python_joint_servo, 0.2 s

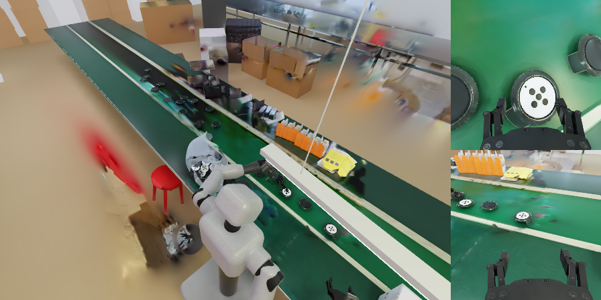R joints -39 18 72 -119 33 26 71, 267 -440 238, 90 35 -24, 37 -93 3, 72. L joints -62 31 65 -61 -84 51 1, 621 123 47, 42 -45 -79, -37 -88 31, 68. Camera -299 -321 1348, 45 55 -70, 77 -64 0
right.servo_j([-0.686, 0.322, 1.255, -2.079, 0.568, 0.459, 1.238])
right.gripper.move(0.072)
left.servo_j([-1.078, 0.540, 1.128, -1.067, -1.460, 0.892, 0.017])
left.gripper.move(0.068)

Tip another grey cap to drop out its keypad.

left.servo_j([-1.057, 0.530, 1.143, -1.053, -1.444, 0.865, -0.003])
left.gripper.move(0.067)
